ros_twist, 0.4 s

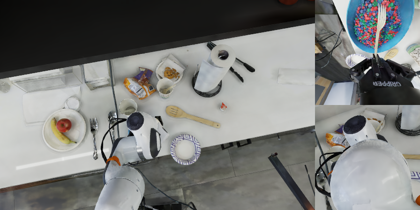R 511 -194 94, 2 -30 -95, 100 -7 4, 9. Camera 322 -159 1265, 27 -2 -96, -8 -100 0

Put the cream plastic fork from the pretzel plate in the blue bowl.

twist: {linear: {x: 0.000, y: -0.001, z: -0.002}, angular: {x: 0.00, y: 0.00, z: 0.00}}
gripper: {position: 0.000}
